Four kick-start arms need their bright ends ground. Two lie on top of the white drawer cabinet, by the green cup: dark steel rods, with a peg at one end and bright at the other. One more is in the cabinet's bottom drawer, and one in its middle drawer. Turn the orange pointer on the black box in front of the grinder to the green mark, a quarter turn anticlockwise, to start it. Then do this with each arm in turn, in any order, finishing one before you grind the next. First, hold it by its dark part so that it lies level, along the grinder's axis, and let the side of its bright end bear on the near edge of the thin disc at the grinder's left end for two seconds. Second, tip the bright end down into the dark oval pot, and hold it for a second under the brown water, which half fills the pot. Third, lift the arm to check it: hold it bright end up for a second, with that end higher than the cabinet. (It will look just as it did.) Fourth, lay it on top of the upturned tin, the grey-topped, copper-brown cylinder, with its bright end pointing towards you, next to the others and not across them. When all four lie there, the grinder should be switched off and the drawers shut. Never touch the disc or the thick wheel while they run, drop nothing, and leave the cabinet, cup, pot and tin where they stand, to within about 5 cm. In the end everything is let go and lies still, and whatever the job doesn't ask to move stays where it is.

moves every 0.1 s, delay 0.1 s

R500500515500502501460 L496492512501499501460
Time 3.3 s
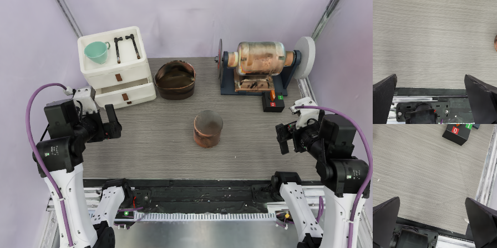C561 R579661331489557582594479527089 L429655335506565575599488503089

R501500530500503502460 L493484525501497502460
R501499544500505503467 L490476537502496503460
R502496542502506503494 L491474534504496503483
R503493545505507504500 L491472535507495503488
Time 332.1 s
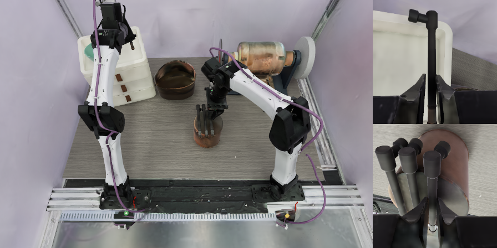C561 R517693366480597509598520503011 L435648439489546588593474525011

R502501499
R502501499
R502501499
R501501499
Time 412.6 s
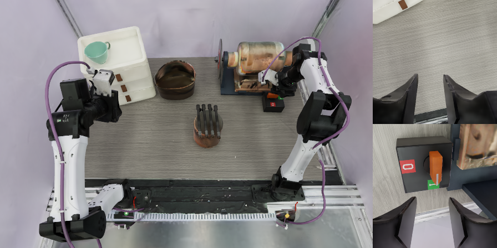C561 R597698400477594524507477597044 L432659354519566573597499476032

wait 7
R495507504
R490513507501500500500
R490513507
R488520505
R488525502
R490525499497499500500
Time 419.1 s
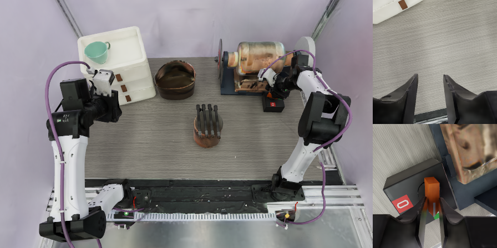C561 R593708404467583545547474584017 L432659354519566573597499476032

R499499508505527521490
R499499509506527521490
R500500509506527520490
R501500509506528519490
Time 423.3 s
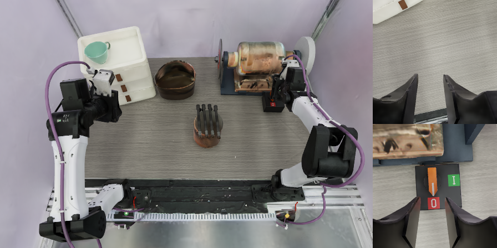C561 R591691396511561578599498488034 L432659354519566573597499476032

R475472470496500500500
R487490480494501501500
R499506490493502500500
R502514494492502500500
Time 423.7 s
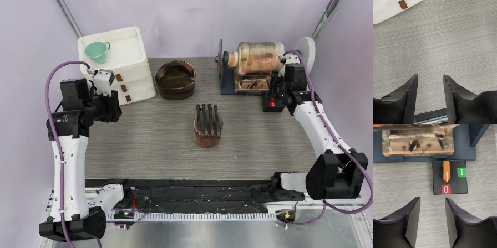C561 R584681390509559580599498490034 L432659354519566573597499476032

R501511497493501500500
R501510498494501500500
R500508499495501500500
R500505500
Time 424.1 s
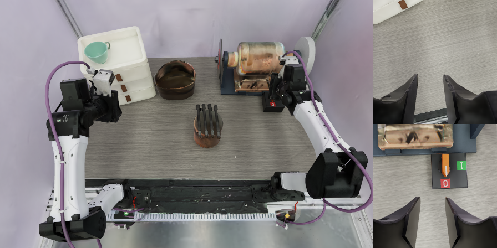C561 R584683389510563577599498489034 L432659354519566573597499476032

hold
R499499501
R499498502
R499499501
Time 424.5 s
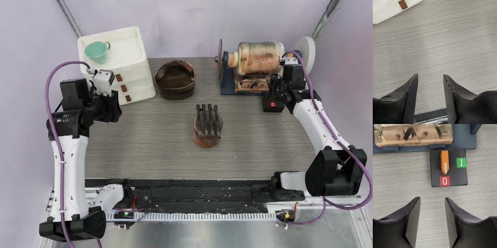C561 R585684388511564576599498488034 L432659354519566573597499476032

hold
hold
hold
hold
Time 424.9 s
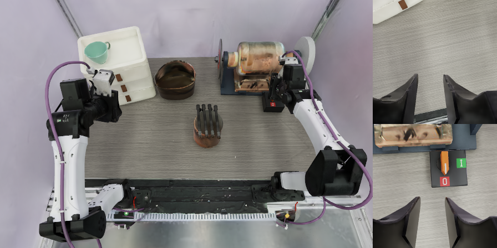C561 R585684388511564576599498488034 L432659354519566573597499476032

hold
hold
hold
hold
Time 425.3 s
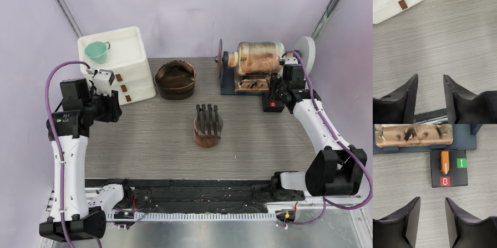C561 R585684388511564576599498488034 L432659354519566573597499476032

hold
hold
hold
hold
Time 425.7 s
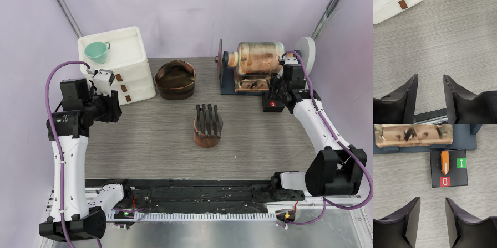C561 R585684388511564576599498488034 L432659354519566573597499476032

done
